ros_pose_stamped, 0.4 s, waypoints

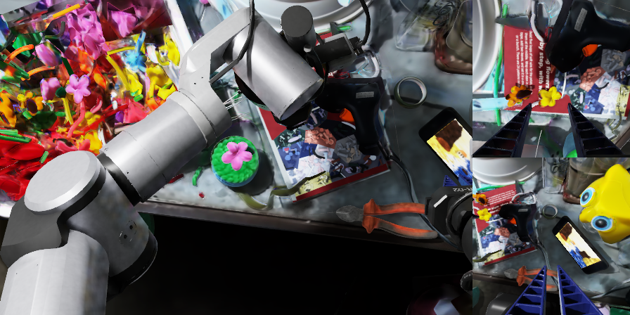R 346 -173 166, 56 12 -82, 20 -98 0, 17. L 457 63 66, 17 -18 -97, -84 -53 -4, 54. Camera 178 100 1062, 17 3 -98, 15 -99 0
right_pose: {position: {x: 0.3465, y: -0.1729, z: 0.1662}, orientation: {x: -0.948, y: -0.098, z: -0.300, w: 0.032}}
right_gripper: {position: 0.0171}
left_pose: {position: {x: 0.4565, y: 0.0634, z: 0.0664}, orientation: {x: 0.868, y: -0.481, z: 0.118, w: 0.040}}
left_gripper: {position: 0.0538}

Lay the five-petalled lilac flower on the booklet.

right_pose: {position: {x: 0.3455, y: -0.1724, z: 0.1651}, orientation: {x: -0.948, y: -0.098, z: -0.300, w: 0.032}}
right_gripper: {position: 0.0180}
left_pose: {position: {x: 0.4507, y: 0.1029, z: 0.1464}, orientation: {x: 0.904, y: -0.405, z: 0.133, w: 0.034}}
left_gripper: {position: 0.0528}
